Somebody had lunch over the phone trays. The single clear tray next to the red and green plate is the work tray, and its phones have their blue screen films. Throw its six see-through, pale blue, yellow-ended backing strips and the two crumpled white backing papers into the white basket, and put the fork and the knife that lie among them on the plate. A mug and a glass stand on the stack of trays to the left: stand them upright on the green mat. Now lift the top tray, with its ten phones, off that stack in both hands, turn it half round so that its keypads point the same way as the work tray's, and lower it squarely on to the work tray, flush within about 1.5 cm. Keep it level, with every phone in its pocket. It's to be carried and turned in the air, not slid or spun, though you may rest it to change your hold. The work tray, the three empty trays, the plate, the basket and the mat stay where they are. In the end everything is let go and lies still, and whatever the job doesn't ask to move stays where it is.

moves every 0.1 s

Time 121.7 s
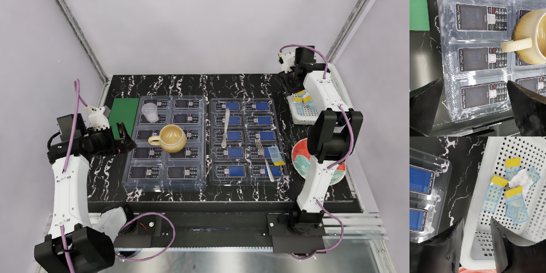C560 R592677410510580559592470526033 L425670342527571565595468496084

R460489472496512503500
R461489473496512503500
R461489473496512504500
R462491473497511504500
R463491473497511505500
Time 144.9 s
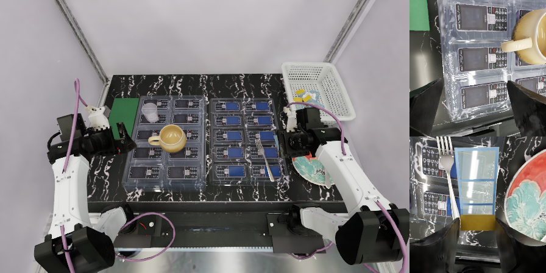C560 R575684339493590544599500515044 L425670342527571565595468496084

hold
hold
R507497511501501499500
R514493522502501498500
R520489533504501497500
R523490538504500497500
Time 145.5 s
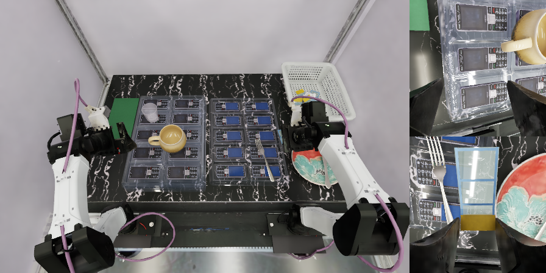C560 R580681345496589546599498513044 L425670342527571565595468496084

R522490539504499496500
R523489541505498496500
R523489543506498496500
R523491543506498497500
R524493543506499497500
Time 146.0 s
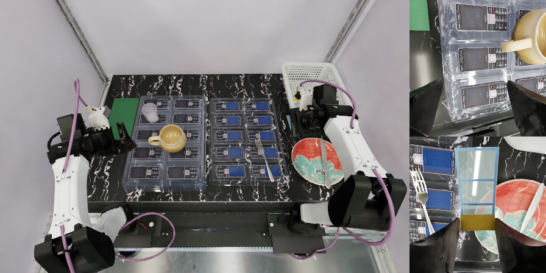C560 R589676359500587550599494512044 L425670342527571565595468496084

R523494544506499497500
R524496545507498496500
R524497545507498496500
R524498546507498496500
R524499547507499496500
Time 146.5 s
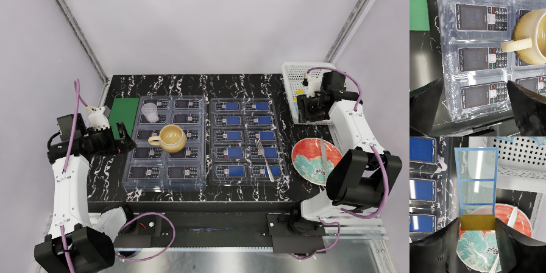C560 R599674373503584554599489511044 L425670342527571565595468496084

R525500547507499496500
R525501546507499496500
R526500546507499496500
R525500547507499496500
R525500547507499496500
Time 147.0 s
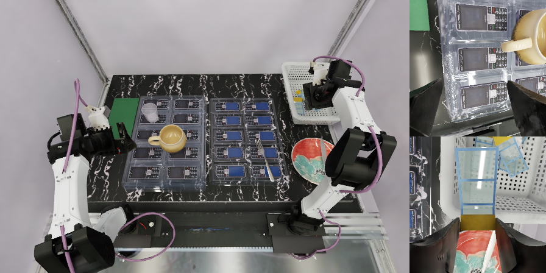C560 R609674389507580559598484510044 L425670342527571565595468496084

R525501547507499497500
R525502546507499497500
R526502545507499497500
R525504545507499496500
R525505545507499496500
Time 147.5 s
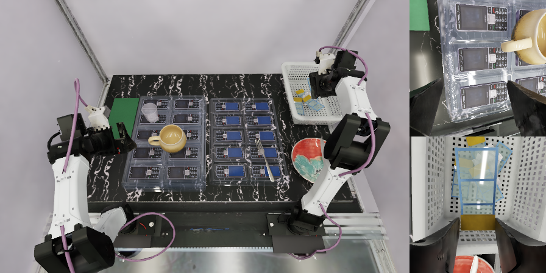C560 R619674404510576564597479509044 L425670342527571565595468496084

R524513544507499496500
R523519542507499496500
R519530535502499498500
R515535529498499500500
R510528522
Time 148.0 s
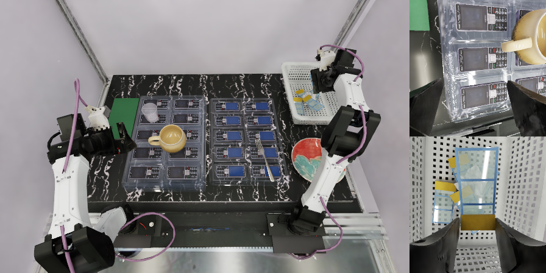C560 R627682417512574567597476509044 L425670342527571565595468496084

R504529512495499502500
R500528504494499502500
R500525503495499502500
R499527502495500502500
R499524501495500502500
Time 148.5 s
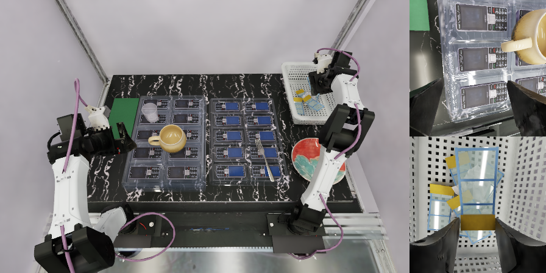C560 R628689419511577563597478510044 L425670342527571565595468496084

R499522501496500502500
R499519501497500502500
R499519501497500502500
R499519501497500502500
R499521501497500502500
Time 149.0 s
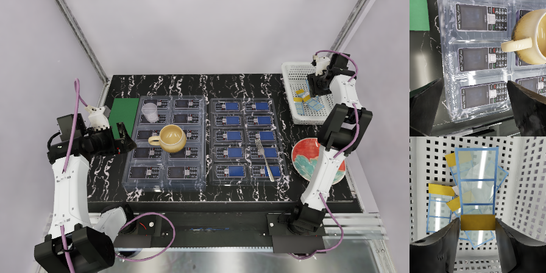C560 R628692420510579561597479511044 L425670342527571565595468496084

R499519500497500502500
R499515500498500501520
R499513500498500501520
R499511501498500501516
R499511500
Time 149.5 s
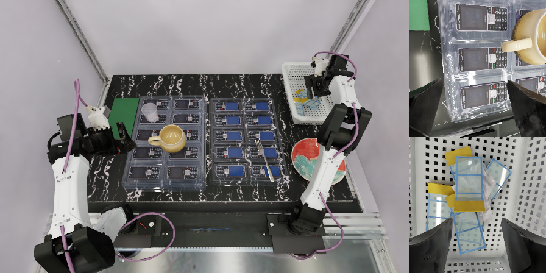C560 R628694420510579560597480511063 L425670342527571565595468496084

R499511500
R498512499
R498509499
R499506500
R499502500
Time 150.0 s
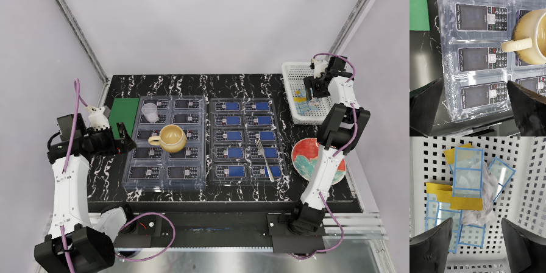C560 R628697420509581559597481512063 L425670342527571565595468496084

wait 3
R499486500503500499500
R499473501505500498500
R500452501509500497500
R500432501513500496500
R496420496516500495495
R496428496514500495495
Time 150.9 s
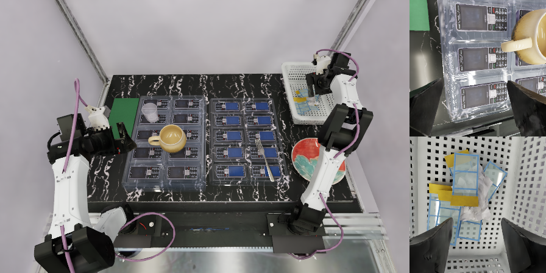C560 R628690420510578562597479511062 L425670342527571565595468496084

R492432491514500496492
R485450486509500498492
R477468475502500500492
R472476469499500501492
R467478467499500502492
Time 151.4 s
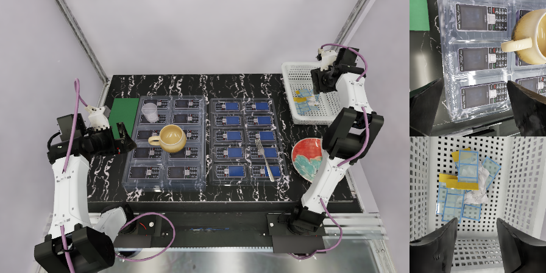C560 R624677412511575565597477510048 L425670342527571565595468496084

R463481464498500502492
R463482463498500502492
R466482463498501501492
R467484462497501501493
R468486461497502501500
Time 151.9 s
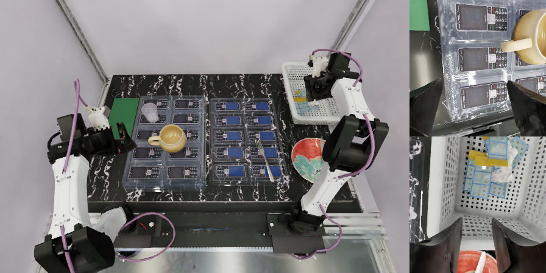C560 R611675399505579561597482515036 L425670342527571565595468496084

R468488461496502501500
R469490460496502501500
R469491460496503501500
R470494458495503501500
R470495458495503501500
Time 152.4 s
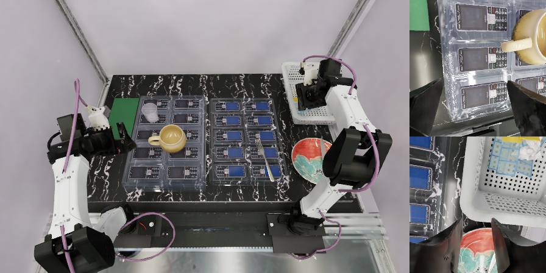C560 R600675387502583556598486517035 L425670342527571565595468496084

R471496458495503501500
R471499458495503501500
R471501458495503501500
R472503458494502501500
R472504459494502501500
